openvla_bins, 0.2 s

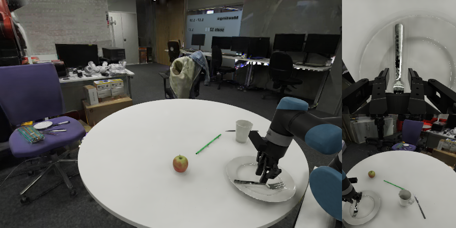R 341 229 683, -13 90 41, 6 -41 91, 34. Camera 562, 0 -91 -42

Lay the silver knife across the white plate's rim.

133 105 140 128 129 126 101
